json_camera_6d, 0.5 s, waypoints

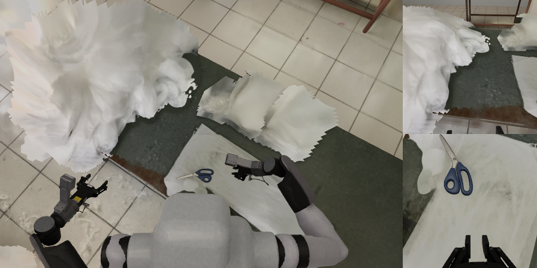R 151 166 1277, -47 17 86, 27 -90 33, 17. L -417 185 1139, 32 -50 81, 92 35 -15, 70. Camera 1332, -1 -38 -93
{"right": {"position": [0.151, 0.166, 1.277], "rotation": [-0.838, -0.389, -0.383, 0.269, -0.905, 0.331], "gripper": 0.017}, "left": {"position": [-0.417, 0.185, 1.139], "rotation": [0.209, -0.794, -0.570, 0.924, 0.351, -0.149], "gripper": 0.070}}

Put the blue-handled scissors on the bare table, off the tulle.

{"right": {"position": [0.039, 0.156, 1.324], "rotation": [-0.927, -0.197, -0.319, 0.069, -0.926, 0.371], "gripper": 0.017}, "left": {"position": [-0.417, 0.185, 1.139], "rotation": [0.209, -0.794, -0.570, 0.924, 0.351, -0.149], "gripper": 0.070}}
